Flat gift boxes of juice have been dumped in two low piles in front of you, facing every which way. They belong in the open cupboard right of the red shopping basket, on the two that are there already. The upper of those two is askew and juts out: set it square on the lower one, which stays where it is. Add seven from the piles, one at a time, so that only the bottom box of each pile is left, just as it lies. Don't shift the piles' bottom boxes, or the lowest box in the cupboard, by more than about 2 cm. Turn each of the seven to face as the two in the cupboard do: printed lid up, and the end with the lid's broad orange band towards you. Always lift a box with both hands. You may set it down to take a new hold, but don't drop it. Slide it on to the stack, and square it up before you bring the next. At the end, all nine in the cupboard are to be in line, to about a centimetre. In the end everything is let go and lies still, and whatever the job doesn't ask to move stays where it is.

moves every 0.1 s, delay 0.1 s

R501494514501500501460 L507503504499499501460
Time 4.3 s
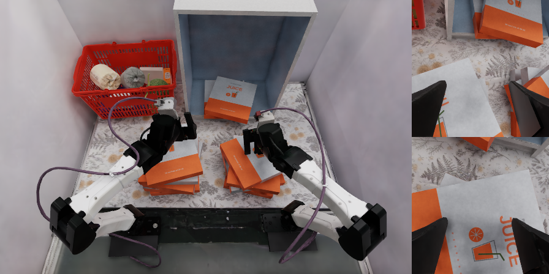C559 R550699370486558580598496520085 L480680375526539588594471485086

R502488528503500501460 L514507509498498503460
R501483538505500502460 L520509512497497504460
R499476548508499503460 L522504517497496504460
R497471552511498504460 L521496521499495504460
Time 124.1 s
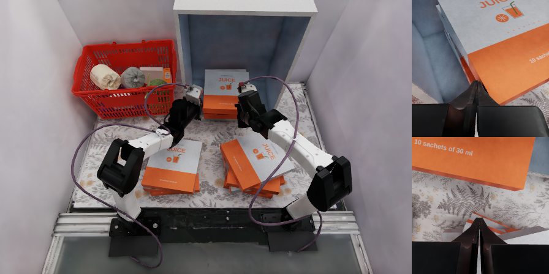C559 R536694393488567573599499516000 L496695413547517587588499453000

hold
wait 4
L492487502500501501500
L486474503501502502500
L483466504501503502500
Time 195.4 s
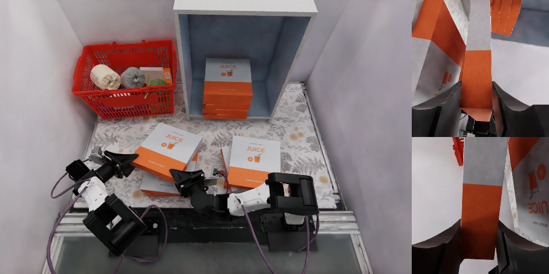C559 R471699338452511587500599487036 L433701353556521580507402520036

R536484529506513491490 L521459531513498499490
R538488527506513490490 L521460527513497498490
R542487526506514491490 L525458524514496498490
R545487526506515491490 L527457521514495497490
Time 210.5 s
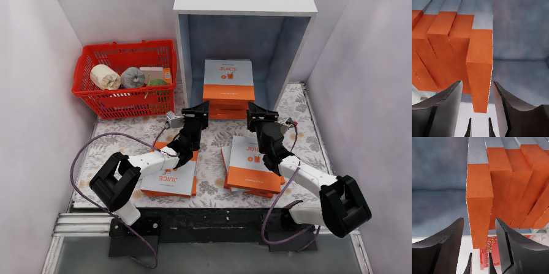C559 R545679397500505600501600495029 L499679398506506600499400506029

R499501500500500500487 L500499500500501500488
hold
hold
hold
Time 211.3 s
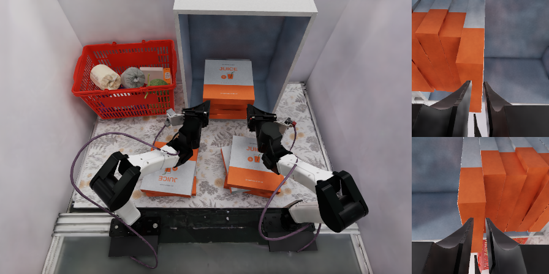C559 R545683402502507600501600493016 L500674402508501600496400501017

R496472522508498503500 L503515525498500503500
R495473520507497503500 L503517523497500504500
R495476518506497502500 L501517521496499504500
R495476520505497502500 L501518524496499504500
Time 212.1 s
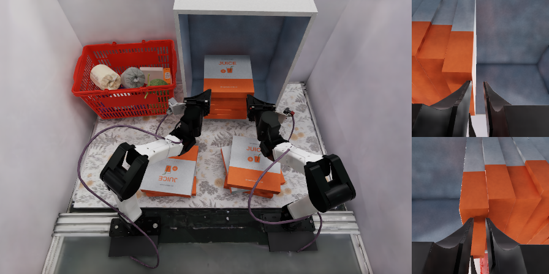C559 R546681412501504600500600496016 L501673411508499600496400499017

R498492510500498500500 L498524514494497504500
R498494510 L497525513494497503500
R499496510499499499500 L497526514494497503500
R498496509 L496526513494497503500
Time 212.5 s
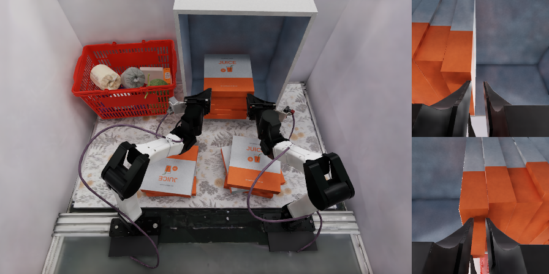C559 R546681413500504600500600496016 L501673412508499600496400499017

R498496507 L496525512494497503500
R498496506 L496525510493497503500
R498496506 L496525510494497503500
R498495506 L496525510494497503500
R498495505 L496525510494497503500
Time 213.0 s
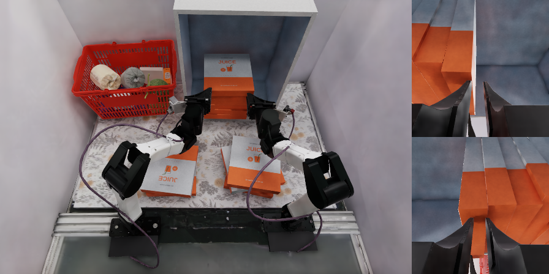C559 R546681414500505600500600495016 L502673413507499600496400499017

R498496504 L496525509494497503500
R498497502 L497522506494498503500
R499497500 L497520504495498503500
R500496500 L497514502496499503500
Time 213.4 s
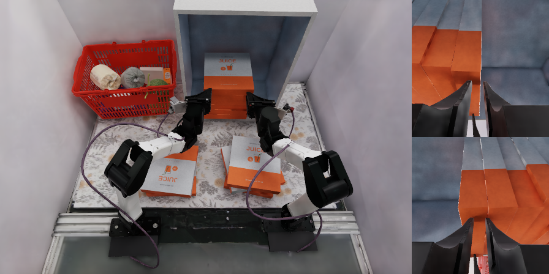C559 R545681415499506600501600494016 L502676415507501600497400502016

R500495500 L497509501497499502500
R500494500 L497509501497499502500
R500495500 L498508500497499502500
R501496499 L497508501498499502500
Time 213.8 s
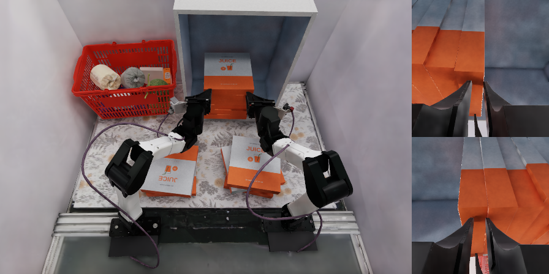C559 R545681415499506600501600494016 L502677415506502600497400502016

R501497499 L497508501498499502500
R501497499 L498507500498499502500
R501497499 L498507500498499502500
R500497499 L498507500498499502500
R500497499 L498507500
R500497499 L498507500
R500497499 L498507500
R500498499 L498507500
L498507500
L498507500
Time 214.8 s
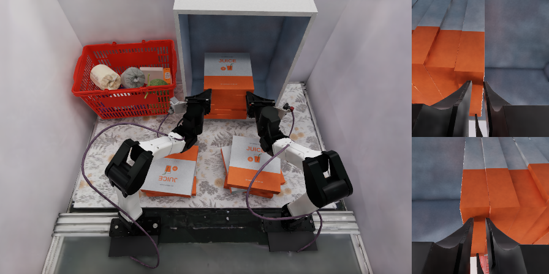C559 R545681415499506600501600494016 L501677415506502600497400502016

L498507500
L498507500
L498507500
R501501488499500500500 L496506488497498502500
R501502476497501500500 L495504476497498502500
R507506469495497500500 L500507467495503502500
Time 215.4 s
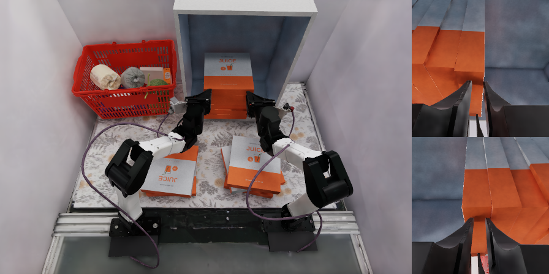C559 R546680415499505600501600495016 L501678415506503600498400504017

R512514468493493499500 L509504460496510500500
R517526468489486498500 L523473456503520492500
R519538467486481497500 L533455451506526486500
R511537475486484497500 L532448461509523484500
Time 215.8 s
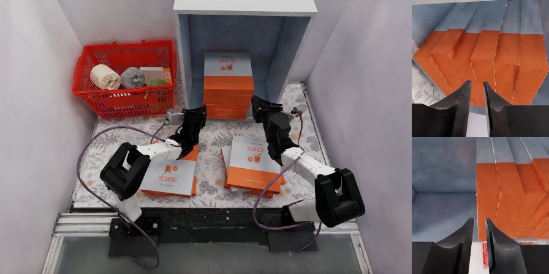C559 R551677405494504600500600496016 L497696406505524597512404523017

R498531480488486498500 L531448471510519484500
R496532477488483497500 L533456468508521486500
R505538469486480496500 L534463459506525487500
R509535471487483496500 L532459460507523487500
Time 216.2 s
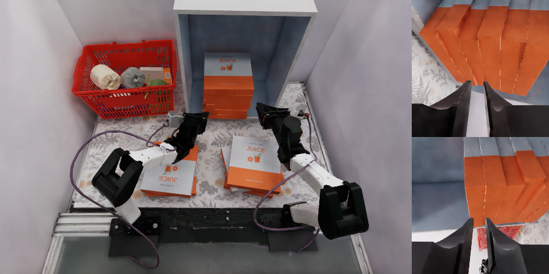C559 R555681399481511598502599489016 L499698399518530594514405528017

R509533467487480496500 L535456458507525487500
R504535464486476496500 L537457456507528489500
R501536469487479497500 L534458461508524489500
R506530467488479496500 L535462457507526490500
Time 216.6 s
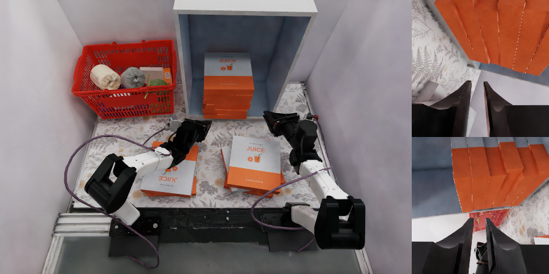C559 R562684392469517593507598484016 L502701390532538587519407533017

R505522465489476495500 L537463454507528490500
R503518469491479496500 L533461460508525490500
R507520469490479496500 L533461458508526490500
R504523467489476496500 L534461458508527490500
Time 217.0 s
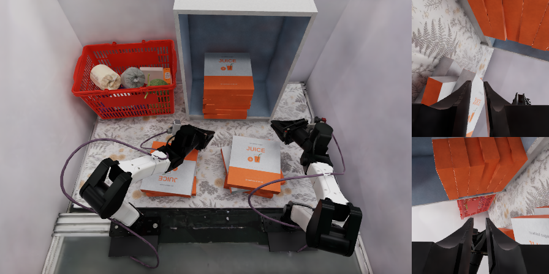C559 R568690384457526587514597478016 L506705381545545577526411537017

R505523470489478497500 L533461460508525490500
R509525466488478497500 L534463456508527490500
R508527460487475497500 L535464454507529490500
R504521464489479499500 L532462460508525490500
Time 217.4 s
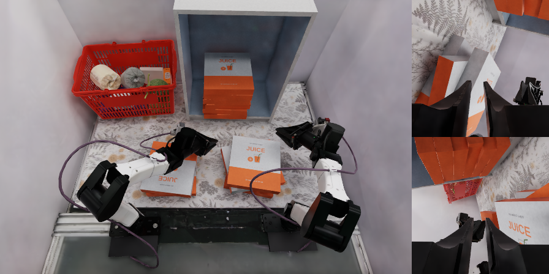C559 R573694378446534577524594475016 L509708372555551566534414538017

R505520462490479500500 L533460461509526490500
R503521458490478500500 L533459460509526489500
R507522454488476499500 L537458459510528489500
R510521453488477498500 L539457461510528489500
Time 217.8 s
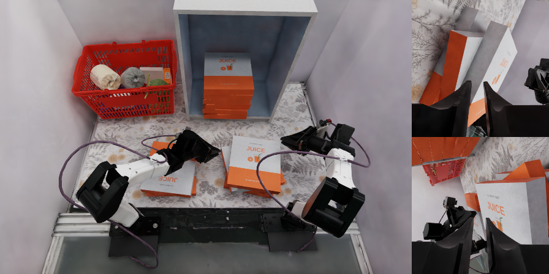C559 R580700369437545563536589473016 L513713361564558550545419537017

R502517455489480500500 L537454468511525488500
R493517464492485502500 L532459479512519487500
R488517473494490504500 L528464488513514485500
R489518482495494504500 L525470492512511485500
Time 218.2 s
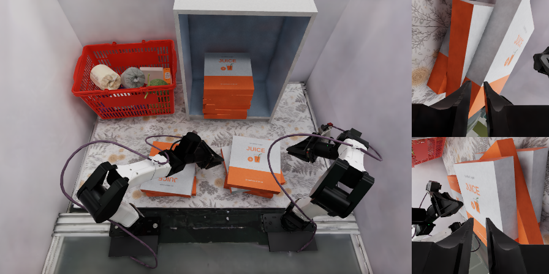C559 R583705361431551552545586476016 L515714354569561540551421533017

R490517486493496506500 L524470493512510484500
R491518488492498507500 L524470494513509484500
R492517491493499507500 L525467495514509483500
R492517490493499507500 L526465497514509483500
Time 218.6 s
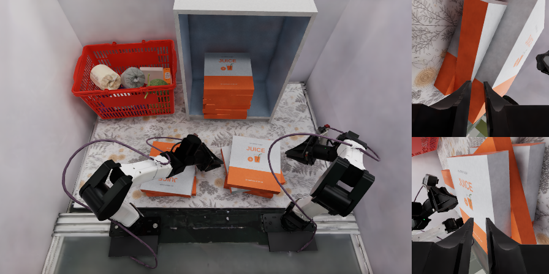C559 R582708360430551550546586477016 L515719353568562538552422533017

R492514491493500507500 L526463497514509483500
R493509493494500507500 L526461500513508483500
R493506495495500508500 L525460502513506483500
R493504496495500509500 L524460505512506483500
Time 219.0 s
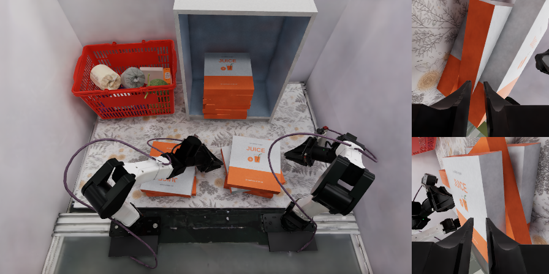C559 R582710360430551550546586477016 L515720353569562538552422533017

R492504496495500509500 L524459504512506483500
R491503495495500509500 L524458503512506483500
R491501494495500509500 L524456502513506483500
R490501493495500509500 L524454502513506482500
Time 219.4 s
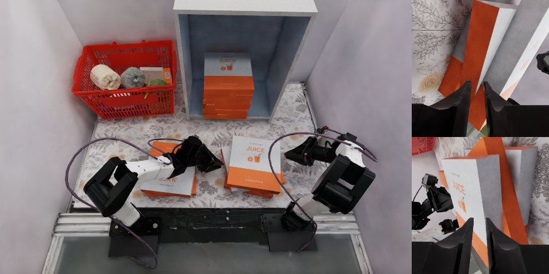C559 R583711361431551551547586478016 L515722354568562538553422534017

R490501493494500510500 L524455502513506483500
R490501493494500510500 L523455502512506483500
R491500493495500509500 L522457502512505484500
R492499494496500507500 L519460503511504485500
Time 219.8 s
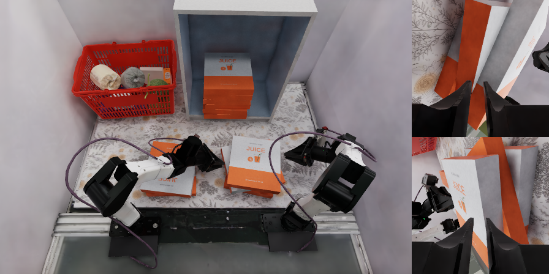C559 R582712360429549550543587476016 L517720354572559537550419531017

R494497496498500504500 L516464504511503487500
R497498498 L513469505509502489500
L509477507507500492500
L506486506505499495500
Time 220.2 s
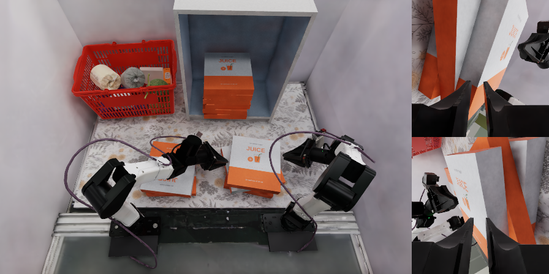C559 R580712359427547549540588474016 L520713354577550538544414525017

L504491505504499497500
L502494504503499498500
L500497504
L499500503
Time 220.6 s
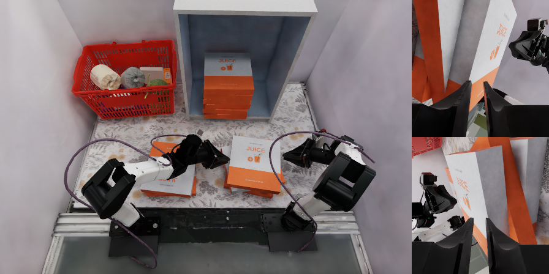C559 R580712359427547549539588474016 L521710354579546540541411522017

L499501502
L498502502
L499502501
L499502501
L499502500
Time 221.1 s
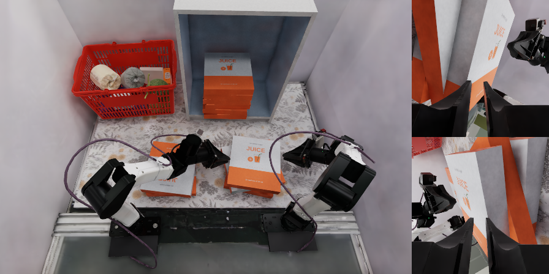C559 R580712359427547549539588474016 L521710354579546540541411522017

hold
L499502500
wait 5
R500500500500500500540 L500501499499501501540
R500500500500500500540 L500501499499501501540
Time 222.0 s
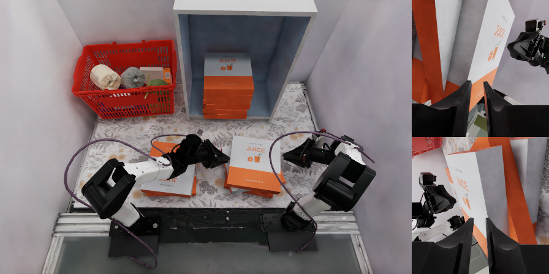C559 R580712359427547549539588474027 L521710355579546540541411522028

R500500500500500500540 L500501499499500501540
R500500500500500500513 L500501500500500501513
R500500500500500500509 L500500500500500500508
hold
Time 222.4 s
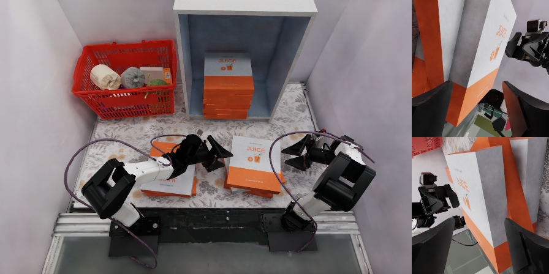C559 R580712359427547549539588474067 L521711354579547540541412523068

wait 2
R489497502 L514492501502499499500
R477495503 L527485502503498497500
R479494504 L527484502503498497500
R486489507500498503500 L521486494501500496500
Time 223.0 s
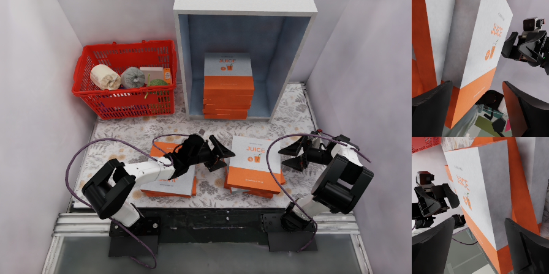C559 R576712359426548547541588475067 L525708354579545541541411520068

R491487510498496508500 L513490486499501495500
R486489510495490510500 L513491471499500494500
R482488513496484509500 L514492457498499494500
R481488509497484509500 L514493456498500494500
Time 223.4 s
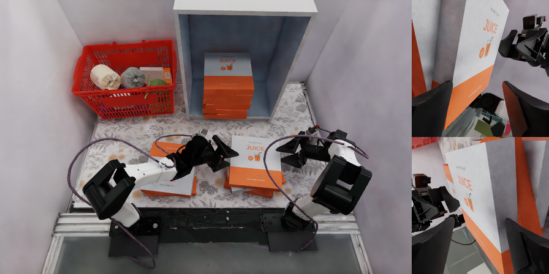C559 R575711362425549544543587478067 L527707352578545544540411520068

R478491504495484507500 L516494455498498494500
R480495503495485504500 L512499465498492496500
R485495504496488502500 L505501477499489498500
R483497508498490501500 L512500477499488498500
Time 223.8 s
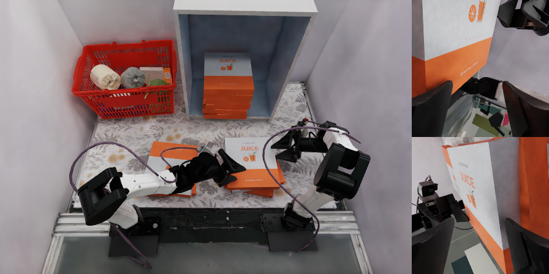C559 R569710364417547529544588482067 L533705335580543541538410521068

R482499511498493500500 L516501480499487500500
R483499511499495500500 L516503485499487501500
R479500507 L520504483499488501500
R477501502497501501500 L521506485500487501500
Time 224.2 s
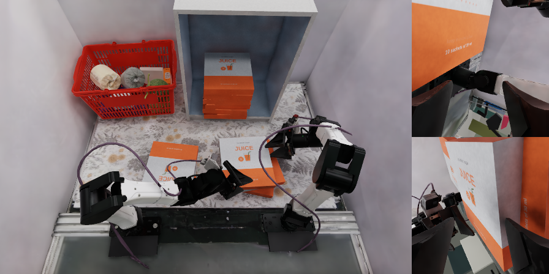C559 R563710365415548520546588486067 L539704324578542546535409523068

R492497510499502499500 L505511481498491504500
R508491519502503498500 L489514475497497506500
R516489521502503498500 L482512485497498505500
R518484522502505501500 L483506489499496500500
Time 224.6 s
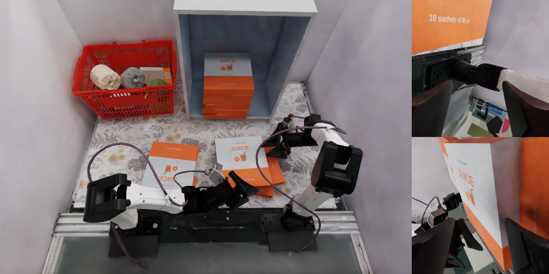C559 R560709367415549521547587486067 L541705317576544547537410525068

R517483517501507504500 L489505489501494496500
R520484507500510507500 L494518481503491495500
R523484502501512509500 L499524477505488493500
R527491499504514509500 L505524479507486490500
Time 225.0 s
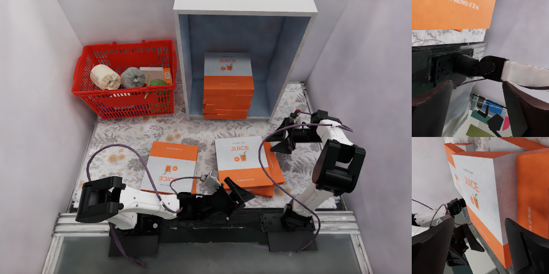C559 R566706371416546529543589483067 L538707309576541550534409524068

R529498497508514509500 L508525483508483489500
R525504492509514508500 L514513489508482485500
R522505492510512507500 L519501493507482482500
R517504493510511506500 L520492496506483482500
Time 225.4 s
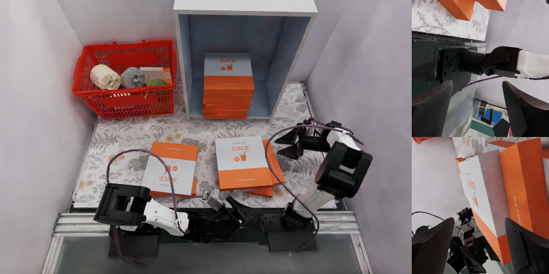C559 R575709367418539542532592477067 L542716300573532560526405519068

R513502493509509505500 L520490501505485484500
R509501494508508504500 L515493503504488487500
R507499494508506504500 L509501506504490491500
R507498496507505503500 L506508505504492495500
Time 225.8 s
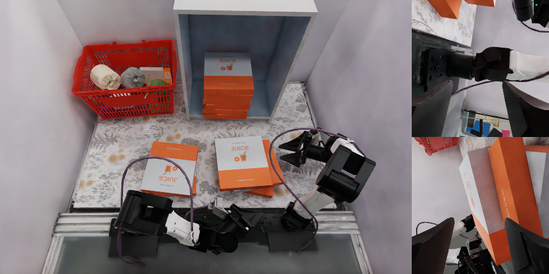C559 R577711363421534550526594477067 L548715299570521568513402517068

R507498497506505503500 L505508503504494497500
R506498497506505503500 L506506501504495498500
R505499496505505503500 L505507500504496499500
R505498496505504503500 L505509500505496499500
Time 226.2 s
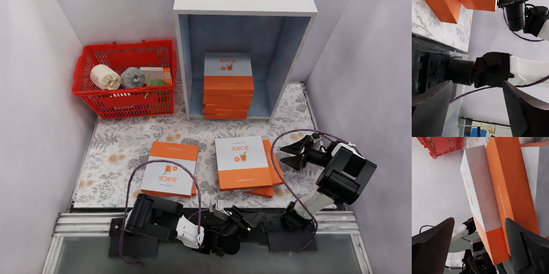C559 R578713361422531554522595477067 L550717300568517572508401515068

R505497498505504502500 L503510500504496500500
R504496500505503501500 L502509500504497501500
R503496501505502501500 L500505501503498501500
R503495502505501501500 L500504501
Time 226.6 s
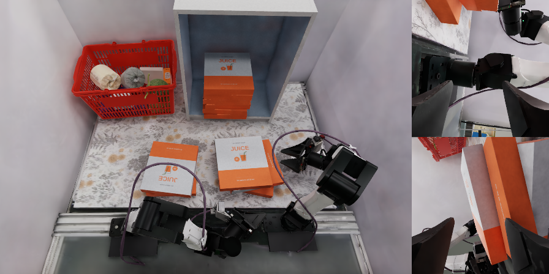C559 R579713360423530556521595477067 L551718300566514573507401513068

R504494503504501501500 L500505500
R504494503504501501500 L499507501502498502500
R503495503503501500500 L499507500
R502496503 L500504500
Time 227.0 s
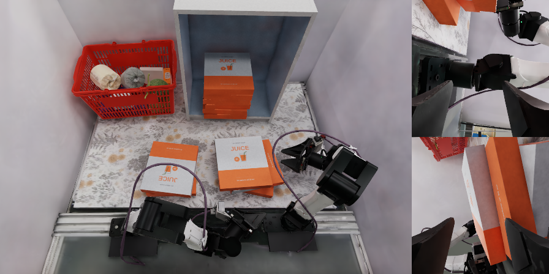C559 R579713361423528557521596480067 L551718300566514574507401512068

R502497502
R502498502
R502498502
R501499502
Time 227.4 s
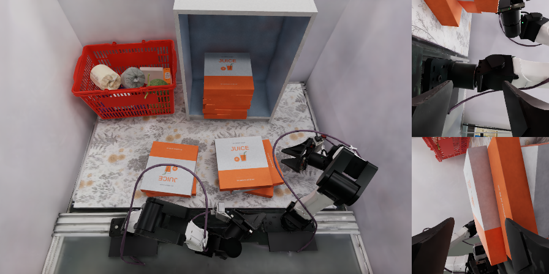C559 R579712361423527558520596481067 L551719300565514575508401511068

R501499501
R501499501
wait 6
R493499497497501502500 L486501503498508502500
R487497494495502504500 L471501506497515503500
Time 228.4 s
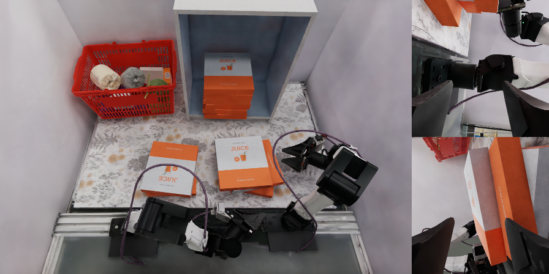C559 R580712361423527558520596481067 L551719300566514574508401511068

R486497492495502504500 L468500506497516503500
R483497487494503505500 L467488508497519501500
R484497485493504506500 L471481504496523499500
R484495480490505508500 L463489504496527503500
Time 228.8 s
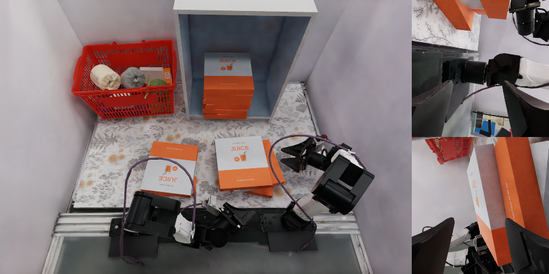C559 R577709359425528560519596479067 L539721303575521563517402512068

R485493477489506510500 L461494505496529506500
R489496474489506509500 L463496504495531505500
R491499471489505508500 L463500501496533506500
R492502477491503507500 L473505494497528506500
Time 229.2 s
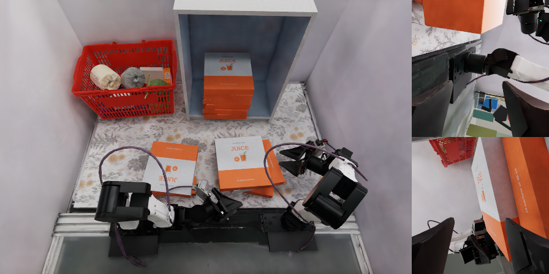C559 R575705354428528564515596475067 L527717311585525546522403513068

R493508477491501506500 L476508490497528506500
R495513478491500506500 L479510488497528506500
R496516477490500506500 L475511494497526506500
R496516481490499506500 L480508493497520504500
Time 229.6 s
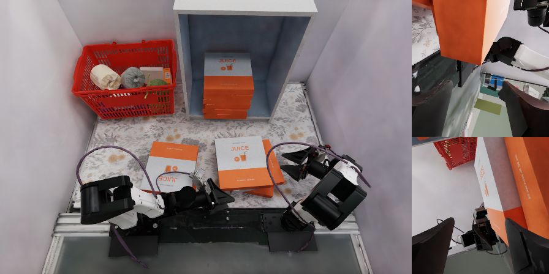C559 R576705350430527566510595471067 L521718315590530530528405511068

R494515484492499504500 L487507488499520502500
R495514486495499503500 L492506489500518501500
R496514488496499502500 L493505495501516500500
R497514489496499502500 L495503501501513500500
